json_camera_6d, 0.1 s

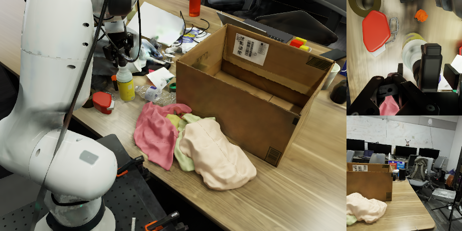R -208 -219 1128, 1 70 72, 60 -58 56, 65. Camera 845, 0 -70 -71
{"arm": {"position": [-0.208, -0.219, 1.128], "rotation": [-0.801, -0.422, 0.424, 0.598, -0.578, 0.555], "gripper": 0.065}}

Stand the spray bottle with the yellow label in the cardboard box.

{"arm": {"position": [-0.208, -0.220, 1.126], "rotation": [-0.801, -0.422, 0.424, 0.598, -0.578, 0.555], "gripper": 0.066}}
